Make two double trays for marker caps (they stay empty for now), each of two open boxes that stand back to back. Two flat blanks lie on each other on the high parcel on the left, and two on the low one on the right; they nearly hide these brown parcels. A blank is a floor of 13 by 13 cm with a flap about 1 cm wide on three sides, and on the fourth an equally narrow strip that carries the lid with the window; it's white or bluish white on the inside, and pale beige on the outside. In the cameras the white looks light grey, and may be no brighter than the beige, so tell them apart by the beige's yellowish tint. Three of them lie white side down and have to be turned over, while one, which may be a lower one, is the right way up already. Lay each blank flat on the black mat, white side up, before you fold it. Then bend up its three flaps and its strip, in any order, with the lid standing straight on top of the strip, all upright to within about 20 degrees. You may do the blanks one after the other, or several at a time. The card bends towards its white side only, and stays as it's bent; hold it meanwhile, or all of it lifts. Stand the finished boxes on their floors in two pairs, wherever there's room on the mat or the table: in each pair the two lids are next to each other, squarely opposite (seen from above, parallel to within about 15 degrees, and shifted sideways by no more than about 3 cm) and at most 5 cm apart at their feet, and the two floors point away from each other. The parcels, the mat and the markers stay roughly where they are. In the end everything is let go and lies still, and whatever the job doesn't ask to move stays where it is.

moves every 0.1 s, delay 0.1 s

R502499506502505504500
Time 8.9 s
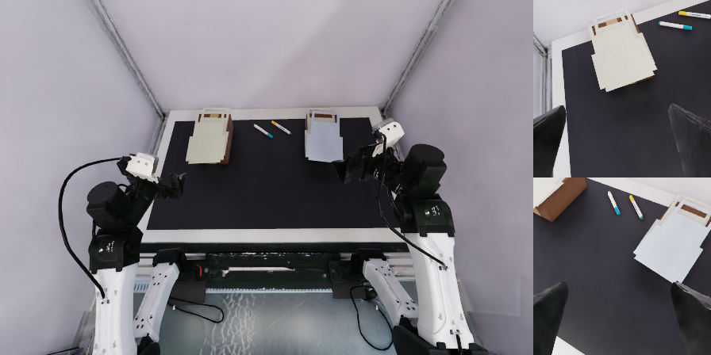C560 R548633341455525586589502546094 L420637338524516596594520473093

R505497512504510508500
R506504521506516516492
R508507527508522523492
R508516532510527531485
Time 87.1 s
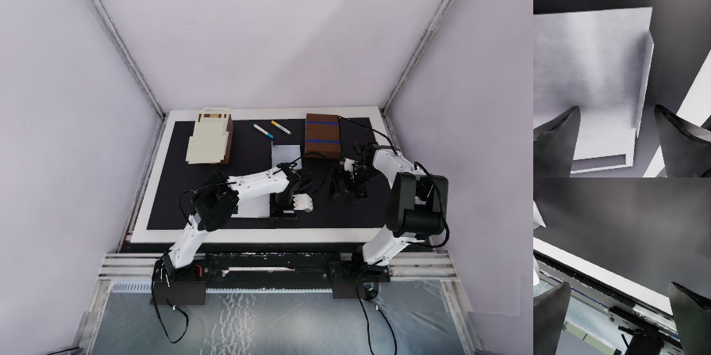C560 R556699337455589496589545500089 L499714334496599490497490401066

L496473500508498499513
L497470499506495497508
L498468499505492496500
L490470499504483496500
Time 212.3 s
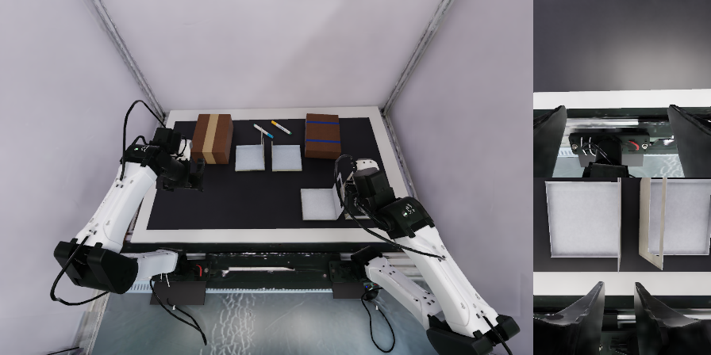C560 R556668322503577564600498498030 L423671340502595533600500495091

R504458500510503498512
R503471499507503499512
R503478498505502499505
R503486498503503499500
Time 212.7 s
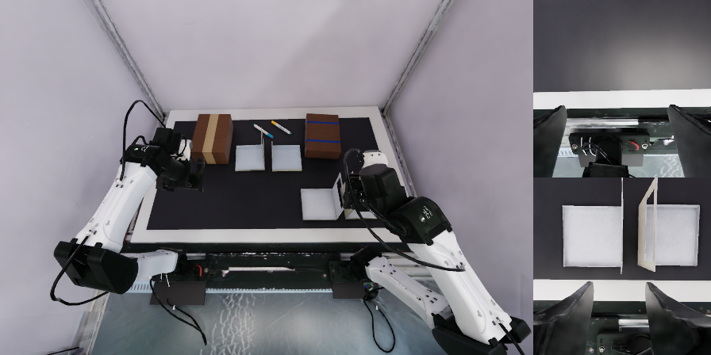C560 R555657323502570572600498499047 L423671340502595533600500495091

R504490498502503499500
R504492499501503500500
R504492499501503500500
R504492499
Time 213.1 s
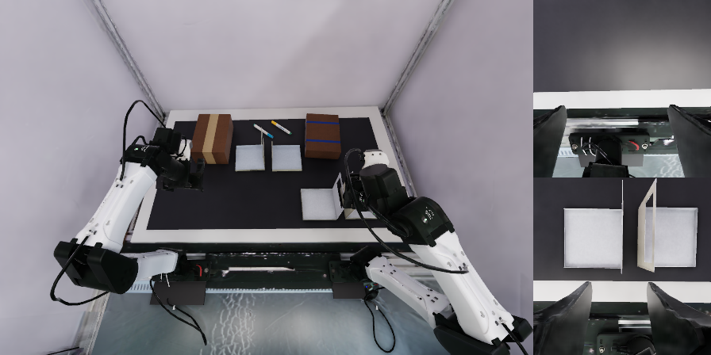C560 R555656323502569572600498499049 L423671340502595533600500495091

R503492499
R503493499
R503497499
R502500500
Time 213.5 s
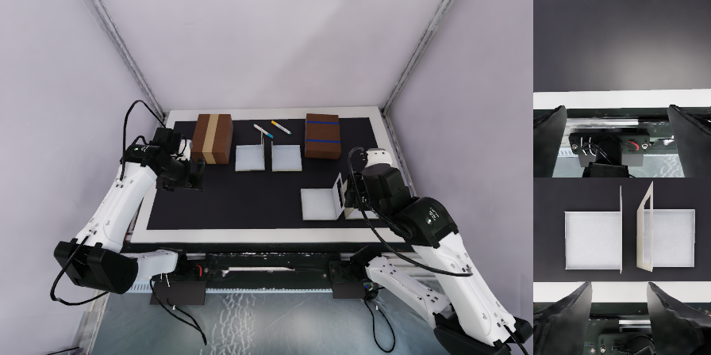C560 R556653323503568573600499497049 L423671340502595533600500495091

hold
hold
hold
hold
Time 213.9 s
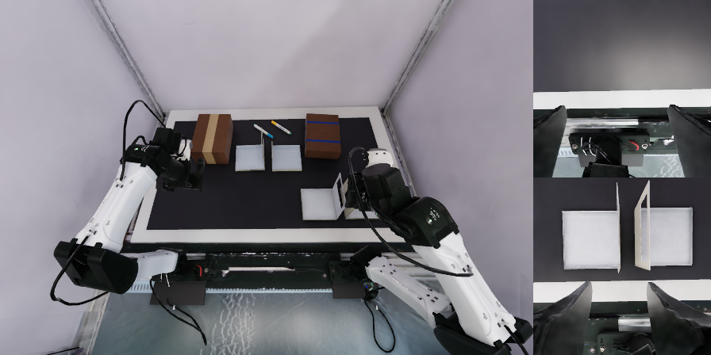C560 R556654323504568573600498496049 L423671340502595533600500495091

hold
hold
hold
hold
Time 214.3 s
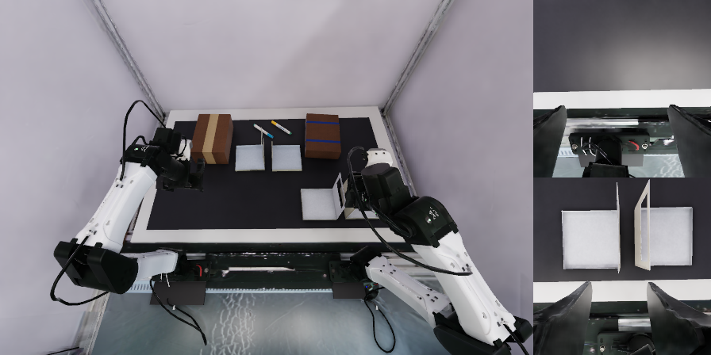C560 R556654323505568573600498496049 L423671340502595533600500495091

hold
hold
hold
hold
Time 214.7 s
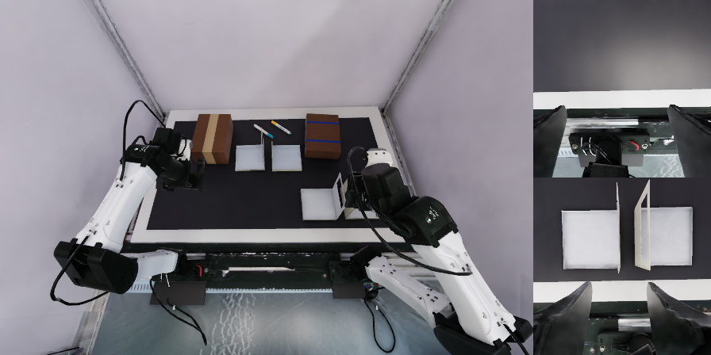C560 R556654323505568573600498496049 L423671340502595533600500495091

hold
hold
hold
hold
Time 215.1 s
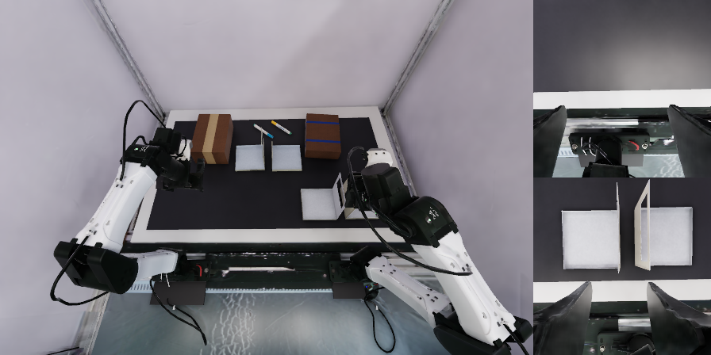C560 R556654323505568573600498496049 L423671340502595533600500495091

done
